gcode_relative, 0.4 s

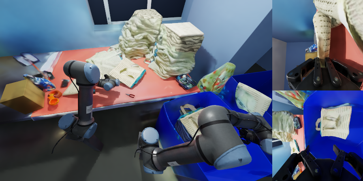R 166 -907 163, 58 37 -72, -61 -38 -69, 87. L 506 372 97, 4 99 -16, 0 -16 -99, 15. Camera -233 -245 980, 62 10 -78, 16 -99 0

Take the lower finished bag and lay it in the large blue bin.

T1 G91 G1 X0.0 Y0.0 Z0.0 A0.0 B0.0 C0.0 S87.1
T2 G91 G1 X-0.4 Y0.1 Z58.0 A0.0 B0.0 C0.0 S0.3
